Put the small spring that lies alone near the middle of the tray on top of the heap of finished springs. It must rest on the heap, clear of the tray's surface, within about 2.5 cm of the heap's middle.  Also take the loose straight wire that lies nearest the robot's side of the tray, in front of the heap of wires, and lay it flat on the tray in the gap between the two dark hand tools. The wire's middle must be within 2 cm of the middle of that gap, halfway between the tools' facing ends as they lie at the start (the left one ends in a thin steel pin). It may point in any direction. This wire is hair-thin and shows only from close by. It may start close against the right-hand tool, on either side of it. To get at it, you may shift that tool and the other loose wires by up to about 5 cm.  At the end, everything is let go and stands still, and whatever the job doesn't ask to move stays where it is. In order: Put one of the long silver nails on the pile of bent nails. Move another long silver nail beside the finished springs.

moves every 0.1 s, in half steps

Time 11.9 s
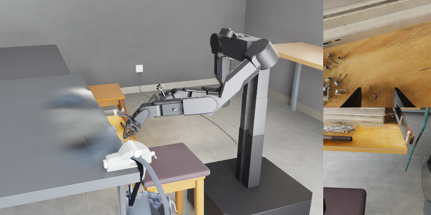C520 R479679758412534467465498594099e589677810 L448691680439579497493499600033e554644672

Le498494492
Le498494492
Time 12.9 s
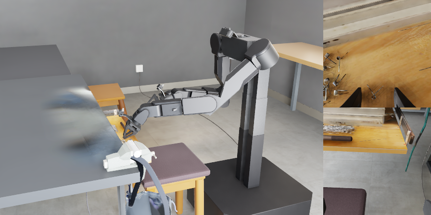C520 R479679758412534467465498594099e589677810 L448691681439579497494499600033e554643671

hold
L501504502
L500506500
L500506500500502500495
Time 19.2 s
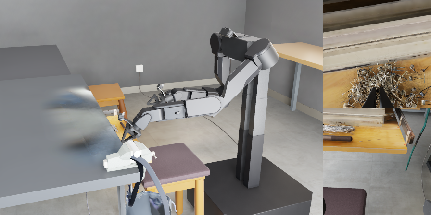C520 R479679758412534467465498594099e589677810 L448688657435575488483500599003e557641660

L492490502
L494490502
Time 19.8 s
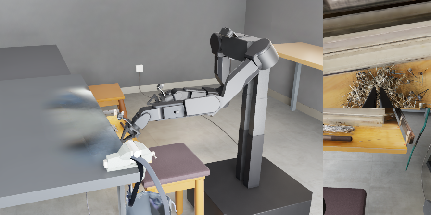C520 R479679758412534467465498594099e589677810 L447687657435575488483500598003e556640661

hold
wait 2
R483500493506496486500 L502504499
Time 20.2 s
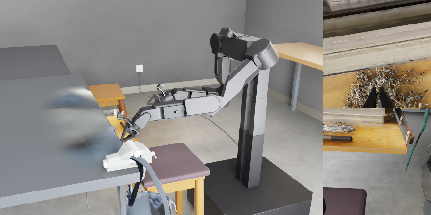C520 R480680758414538467464499593099e588677810 L447686657435575488483500598003e556640661

R467500488514492472500 L502506499
R435480481515490476500 L502508499
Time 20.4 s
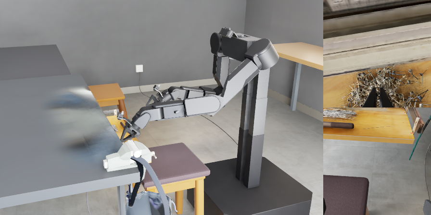C520 R476680756420549467461498592099e581677809 L447687657435575488483500598003e556640661

R424482480517492476500 L503512501
R424498478515492474500 L501508502501500497520
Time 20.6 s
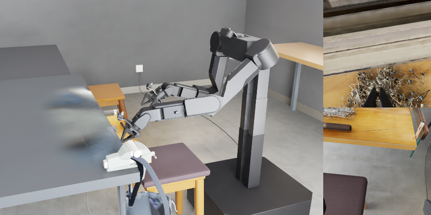C520 R470679754426559468458497591099e570676807 L447687657435575488483500598006e556640661

R424504474513492475500 L501506502501500497520
R436508485514496479500 L500500500500500500513
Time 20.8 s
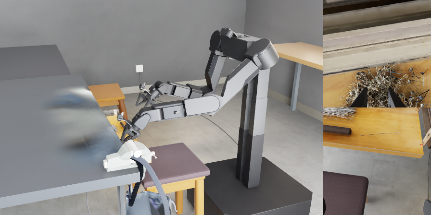C520 R464679752431565468456497590099e561674805 L447688657435575489483500598020e556639661

R436510483512494479500 L500492500
R435514481514492477500 L500484500
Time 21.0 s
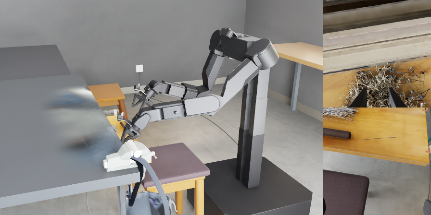C520 R458680749438572469453497588099e551671802 L447688657436576489483500598022e555639661

R431512488512496479500 L500480500
R431512486512496477500 L503472501
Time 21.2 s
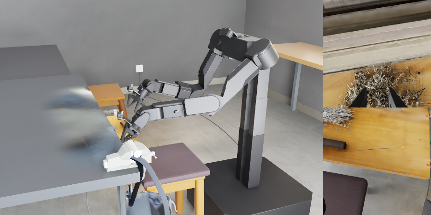C520 R451680746444577471451497587099e542667799 L447686658436576489483500599022e556639661

R439522486515494474500 L508474506
R442518489514494477500 L511478503
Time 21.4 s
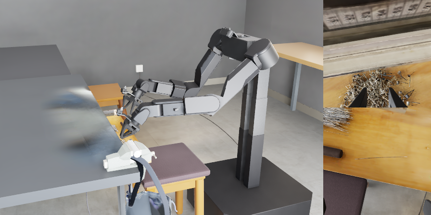C520 R445681744451583473448498586099e535662796 L446681660435575490483499599022e556640661

R452516494512496479500 L519500500
R465520501512498479500 L522516497
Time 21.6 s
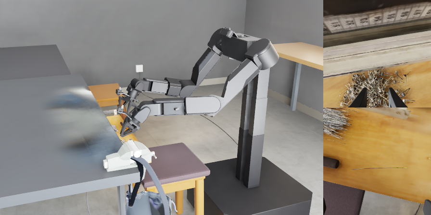C520 R442681743455586474447498585099e530658795 L447680660434575490483499599022e557640660

R471518501511498482500 L520518498
R475512500508498485500 L518512496
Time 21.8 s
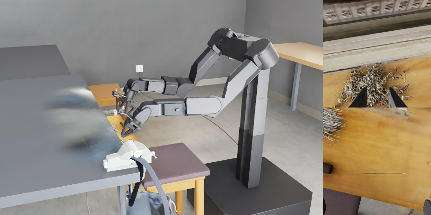C520 R439683742462590478446498584099e524654793 L448681661435575490483498599022e558642660

R483510499505498488500 L515508495
R487508500506498487500 L515512493
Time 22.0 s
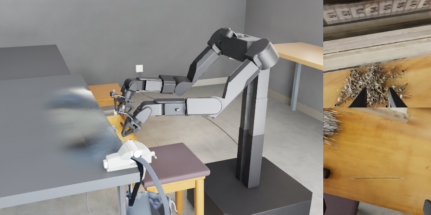C520 R437683742465591478445499584099e522651792 L448680661434575490483498599022e558642660

R489508499508496487500 L514514491
R486504496508496487500 L514514491
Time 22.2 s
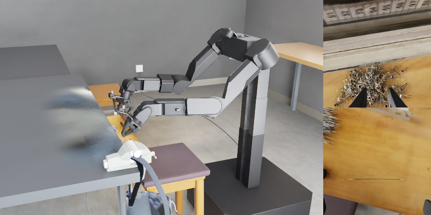C520 R436684742469593480444499583099e520649791 L448680661434575490483498599022e558642660

R486504494506496486500 L514514491
R486506494508496485500 L510512493
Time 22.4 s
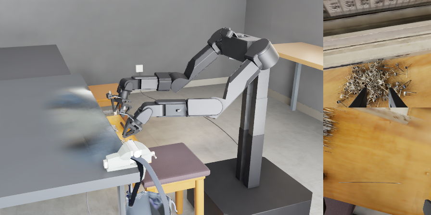C520 R434684742474595483443499582099e516644790 L450682660435575490483499599022e559643660

R493508498505500490500 L503506497
R499506498
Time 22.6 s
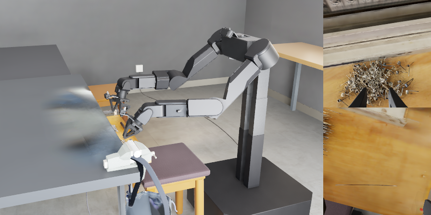C520 R433684742476596484443500582099e514641789 L450682660435575489483499599022e559643660

R504506494
R504506494
R504506494
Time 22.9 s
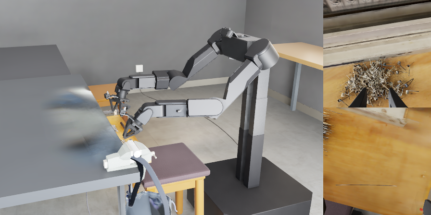C520 R433684742476596484443500582099e514641789 L450682660435575489483499599022e559643660

R504506494
R504504494
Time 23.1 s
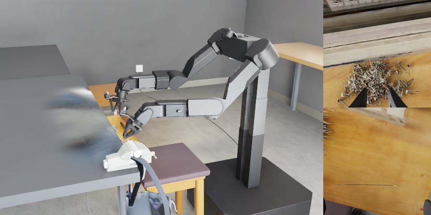C520 R433684743476596484443500582099e514641789 L450682660435575489483499599022e559643660

R504502494
R503502495
